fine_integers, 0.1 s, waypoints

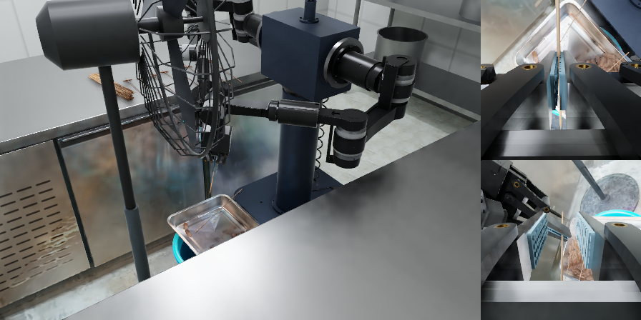R 417 -30 741, 40 68 -61, 31 -73 -61, 28. L 423 42 660, -11 -30 -95, -77 63 -11, 1. Camera 1024 1099 1522, -46 -69 -56, -83 56 0
41658,-2956,74117,-23032,-1783,-6490,2762,42265,4197,66048,12107,-26274,3421,134

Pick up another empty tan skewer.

41600,-2921,74128,-23196,-1720,-6471,2932,42556,3744,67232,12359,-26725,4516,48
